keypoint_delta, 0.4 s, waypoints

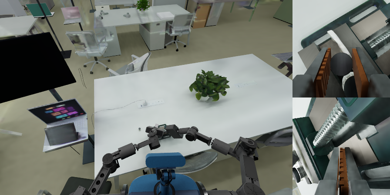R 161 1097 561, -64 71 30, 64 71 -30, 0. L 86 1071 575, 19 81 55, 95 -1 -31, 18. Camera 1137, 0 75 67, 100 0 0

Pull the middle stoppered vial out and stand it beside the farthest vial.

R500500500500500500500500500 L499487500484499505518499494
